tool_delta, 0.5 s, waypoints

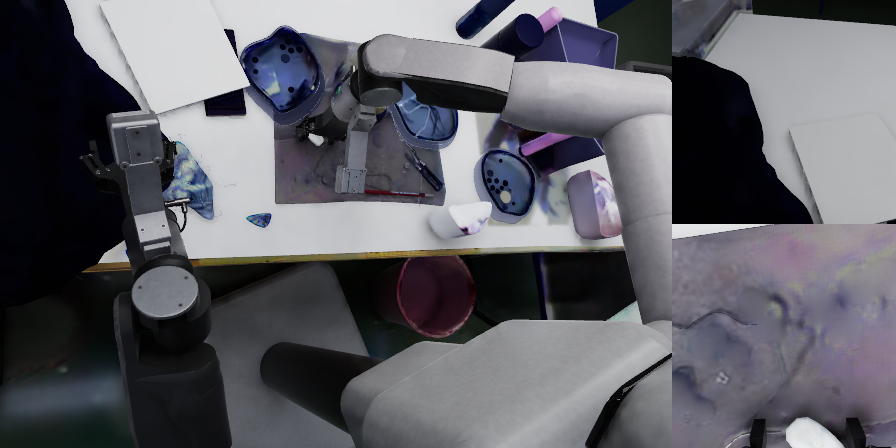R 288 834 324, -1 100 0, -100 -1 -1, 49. L -28 665 213, -22 56 80, 96 0 27, 70. Camera 849, 36 92 18, 93 -36 0

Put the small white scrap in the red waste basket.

R499500500500500500472
